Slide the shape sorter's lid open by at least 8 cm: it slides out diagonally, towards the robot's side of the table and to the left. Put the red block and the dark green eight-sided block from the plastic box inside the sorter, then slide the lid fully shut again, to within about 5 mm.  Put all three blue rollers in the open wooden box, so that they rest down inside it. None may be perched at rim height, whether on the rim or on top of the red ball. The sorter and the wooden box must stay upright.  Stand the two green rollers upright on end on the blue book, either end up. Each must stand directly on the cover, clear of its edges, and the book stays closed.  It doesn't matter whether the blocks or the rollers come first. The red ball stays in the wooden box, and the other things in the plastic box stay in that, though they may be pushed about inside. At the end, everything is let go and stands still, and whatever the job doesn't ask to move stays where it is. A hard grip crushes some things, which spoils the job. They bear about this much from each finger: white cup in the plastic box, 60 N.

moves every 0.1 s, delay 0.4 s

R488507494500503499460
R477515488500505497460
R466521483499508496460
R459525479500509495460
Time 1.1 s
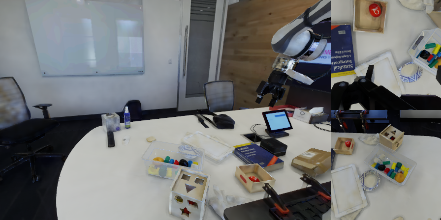C520 R621564444473596495409473468090e645454336

R459525477500510494460
R461524477500510494460
R463523476500510494469
R464523477501511494479
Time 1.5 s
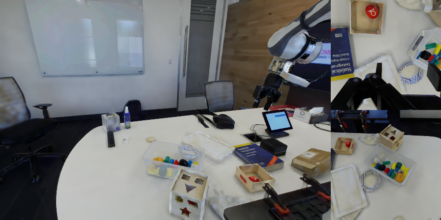C520 R614568441475597495407475473059e644454336

R464523478501511494488
R464524478501510494500
R464525478500510494500
R464526479500510494500
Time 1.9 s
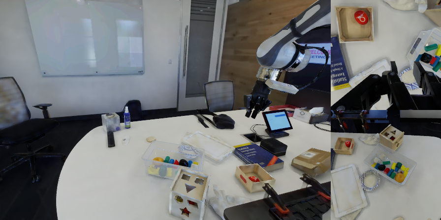C520 R602576434480598496404480483020e641454336

R464526480500510494500
R464527480500510494500
R464527480500510494500
R463527480500511494500
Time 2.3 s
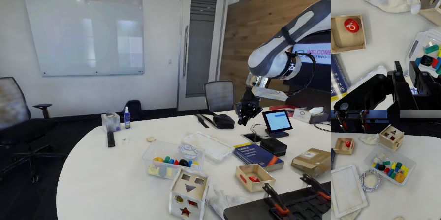C520 R590582428485599498401485492018e638454337

R463526480500511495500
R462526480500510495500
R462526481500510495500
R461525483500510495500
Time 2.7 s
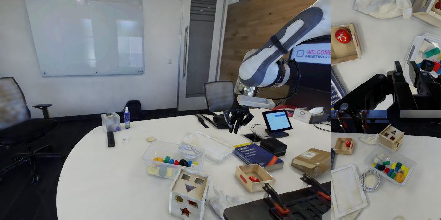C520 R579590422491600498400491501018e633454341

R459525484500510495500
R458525485499510495500
R457526484499511495500
R457526484499511495500
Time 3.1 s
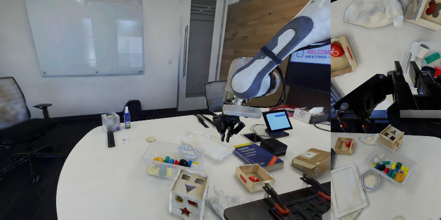C520 R569597415496600499401496511018e628456346

R456527484499510495500
R456527484499510495500
R459526485499510495500
R469520490499508496500
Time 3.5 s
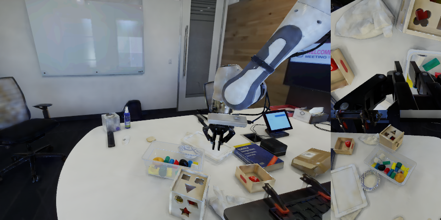C520 R558604409501600498402501520018e621458352

R474517492499507496500
R479514494500506496500
R482512494500505496500
R485510494500505495500
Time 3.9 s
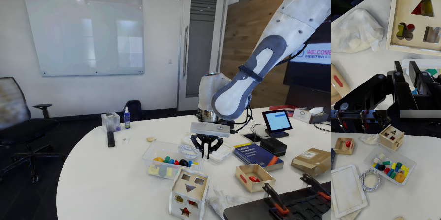C520 R546611403504600497404505529018e613462358

R488508496500504495500
R491506498500503496500
R492506499500503496500
R494505499500503496500
